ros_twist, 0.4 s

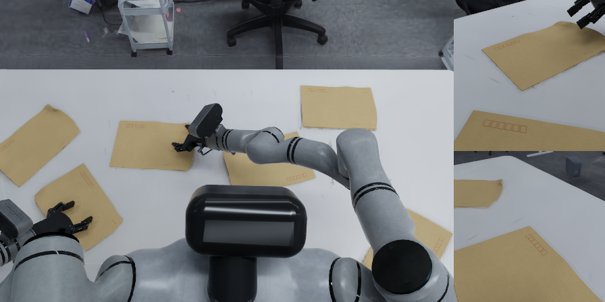R 444 140 48, 39 68 -62, 87 -50 0, 64. L 212 406 38, 62 -45 -64, -60 -80 0, 64. Camera -49 7 944, 45 1 -89, 1 -100 0

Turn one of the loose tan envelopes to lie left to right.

right_twist: {linear: {x: 0.001, y: -0.001, z: 0.000}, angular: {x: 0.00, y: 0.00, z: 0.00}}
right_gripper: {position: 0.064}
left_twist: {linear: {x: 0.000, y: -0.001, z: 0.021}, angular: {x: 0.00, y: 0.00, z: 0.00}}
left_gripper: {position: 0.064}
